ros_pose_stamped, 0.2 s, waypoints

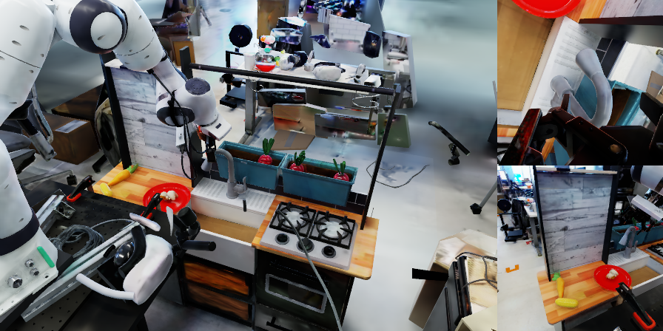R 645 -160 208, 40 11 -91, 80 44 41, 88. Camera -316 -713 927, 75 32 -58, 39 -92 0
pose: {position: {x: 0.6453, y: -0.1604, z: 0.2081}, orientation: {x: 0.504, y: 0.837, z: 0.156, w: 0.147}}
gripper: {position: 0.0884}

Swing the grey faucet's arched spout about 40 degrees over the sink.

pose: {position: {x: 0.6493, y: -0.1595, z: 0.2037}, orientation: {x: 0.500, y: 0.839, z: 0.154, w: 0.150}}
gripper: {position: 0.0485}
